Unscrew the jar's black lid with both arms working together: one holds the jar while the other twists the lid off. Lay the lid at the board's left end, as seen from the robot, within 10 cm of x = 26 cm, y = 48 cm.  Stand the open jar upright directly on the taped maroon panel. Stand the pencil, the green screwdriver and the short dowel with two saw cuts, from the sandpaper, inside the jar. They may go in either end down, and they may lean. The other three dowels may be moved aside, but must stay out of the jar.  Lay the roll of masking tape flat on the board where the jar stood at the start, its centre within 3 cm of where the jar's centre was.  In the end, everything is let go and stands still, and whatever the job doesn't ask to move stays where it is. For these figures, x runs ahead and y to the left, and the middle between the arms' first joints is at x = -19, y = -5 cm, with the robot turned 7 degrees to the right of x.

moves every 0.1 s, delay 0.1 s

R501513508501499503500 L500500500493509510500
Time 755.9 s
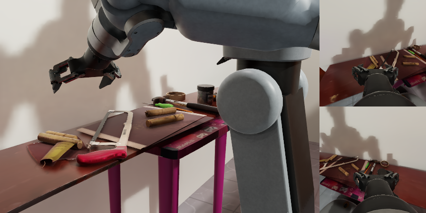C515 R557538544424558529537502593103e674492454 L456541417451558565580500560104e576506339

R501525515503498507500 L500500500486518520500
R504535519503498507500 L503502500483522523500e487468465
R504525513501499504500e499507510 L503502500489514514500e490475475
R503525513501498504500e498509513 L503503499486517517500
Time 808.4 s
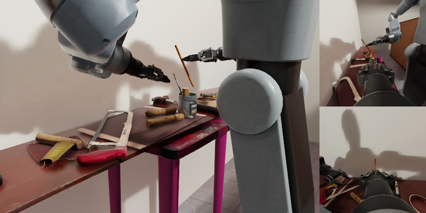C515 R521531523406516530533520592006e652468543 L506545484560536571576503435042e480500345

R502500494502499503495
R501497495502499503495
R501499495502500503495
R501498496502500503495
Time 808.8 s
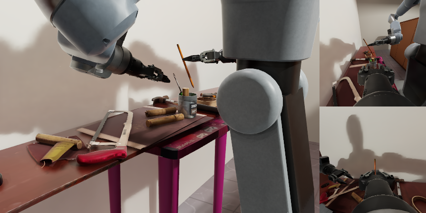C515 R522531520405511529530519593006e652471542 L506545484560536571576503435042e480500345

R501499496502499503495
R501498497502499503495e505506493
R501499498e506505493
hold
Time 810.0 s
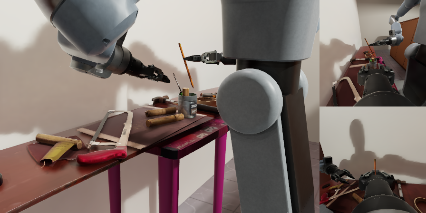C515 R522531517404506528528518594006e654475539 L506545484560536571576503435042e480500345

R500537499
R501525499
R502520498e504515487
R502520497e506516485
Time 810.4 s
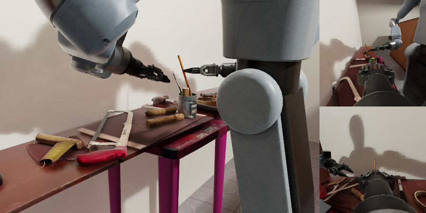C515 R522541517404506528528518594006e653483536 L506545484560536571576503435042e480500345

R503522498
R502517499
R502513499
R502512498
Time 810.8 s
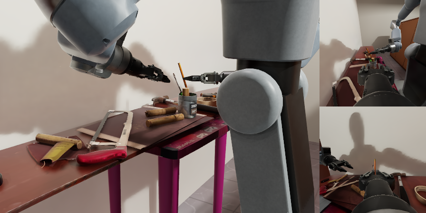C515 R522548516404506528528518594006e654488532 L506545484560536571576503435042e480500345

R502510498e505508489
R501509498e506508487
R502509500
R502508499
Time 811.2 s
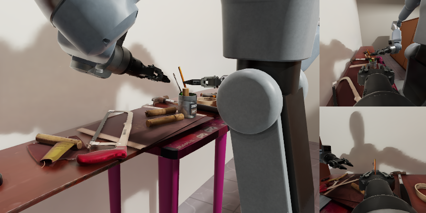C515 R522550515404505527528518594006e655491529 L506545484560536571576503435042e480500345

R501507499
R501505499
R501503499500500500514e504504492
R501502499500500500511e505503492
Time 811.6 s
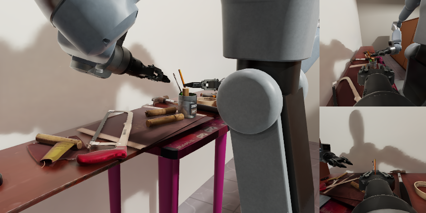C515 R523553515404506528528518594007e656492528 L506545484560536571576503435042e480500345

R501502500500501500509
hold
hold
hold
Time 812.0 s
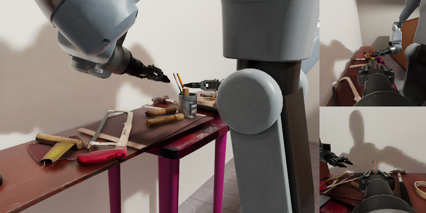C515 R523553515404505528529518594016e657493526 L506545484560536571576503435042e480500345

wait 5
R516488494
R531476489
R538471485
R537469485
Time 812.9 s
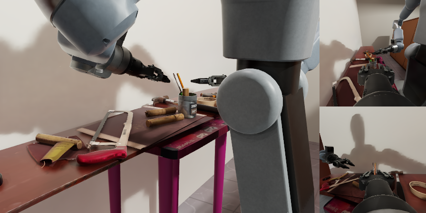C515 R531548513404505528529517594016e661486526 L506545484560536571576503435042e480500345

R523482491
R509494497
R500497500
R499498499
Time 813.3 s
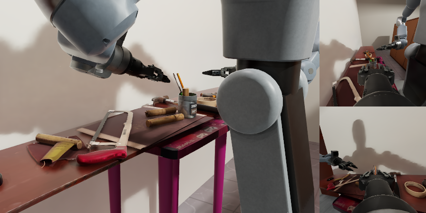C515 R538542511404506528529517594016e669478520 L506545484560536571576503435042e480500345

hold
hold
hold
hold
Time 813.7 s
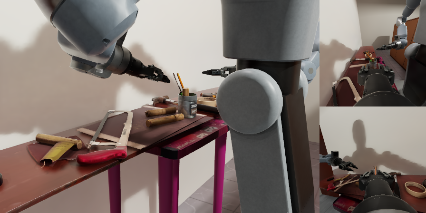C515 R538541510404506528529518594016e669478520 L506545484560536571576503435042e480500345

hold
hold
hold
hold
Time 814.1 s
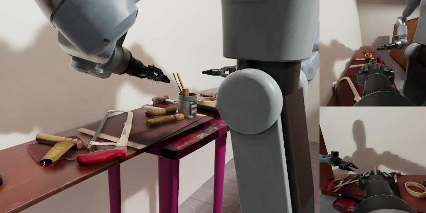C515 R538541510404506528529518594016e669478520 L506545484560536571576503435042e480500345

hold
hold
hold
hold
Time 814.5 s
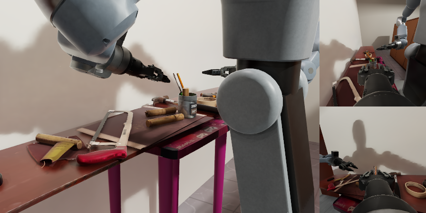C515 R538541510404506528529518594016e669478520 L506545484560536571576503435042e480500345

done
